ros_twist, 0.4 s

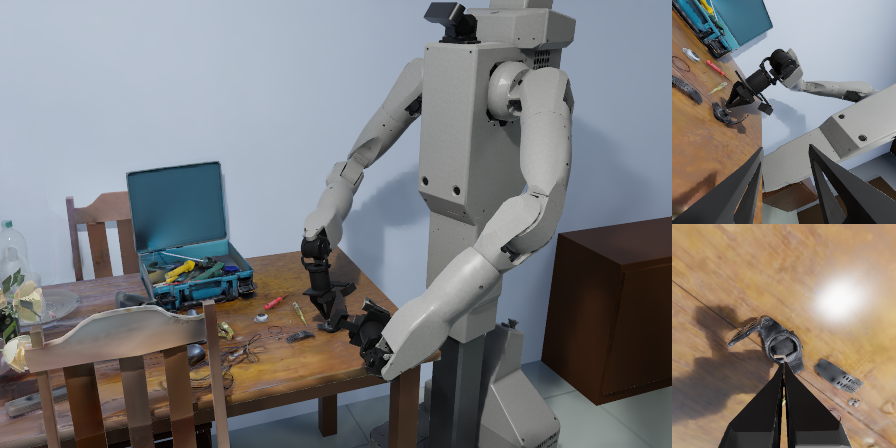R 446 -131 43, -7 16 -98, 93 38 0, 1. L 500 98 177, -48 -87 12, -35 31 89, 52. Base. Head -23 60. Camera 1379 1114 894, -58 -74 -34, -79 61 0

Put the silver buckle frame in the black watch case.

right_twist: {linear: {x: -0.008, y: 0.006, z: -0.008}, angular: {x: -0.01, y: 0.01, z: 0.02}}
right_gripper: {position: 0.000}
left_twist: {linear: {x: 0.000, y: 0.000, z: 0.000}, angular: {x: 0.00, y: 0.00, z: 0.00}}
left_gripper: {position: 0.054}
cmd_vel: {linear: {x: 0.000, y: 0.000}, angular: {z: 0.000}}
head: {pan: 0.00, tilt: 0.00}
